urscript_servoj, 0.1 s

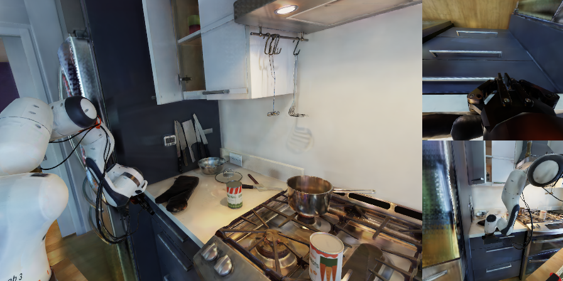R joints 52 51 -21 -108 -56 173 110, 544 344 -69, 44 -10 -89, 23 97 1, 14. Camera -8 -572 552, 75 62 -24, 62 -78 -8
servoj([0.9126, 0.8949, -0.3684, -1.8881, -0.9793, 3.0197, 1.9122])
rq_move(214)

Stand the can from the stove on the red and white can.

servoj([0.8364, 0.6248, -0.2562, -2.1103, -0.9127, 2.9188, 1.7796])
rq_move(195)
